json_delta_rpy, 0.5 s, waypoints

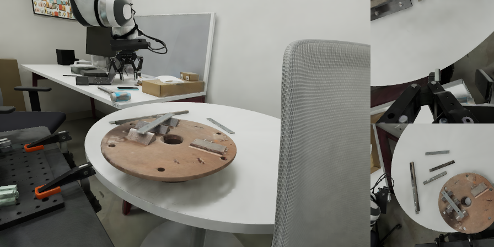R 493 389 154, 16 14 -98, -96 27 -12, 46. Camera 150 -499 298, 57 75 -34, 81 -58 9

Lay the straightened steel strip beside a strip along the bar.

{"arm": {"position": {"x": -58.1, "y": -226.1, "z": 16.7}, "rotation": {"roll": -3.2, "pitch": 5.4, "yaw": -22.4}}}
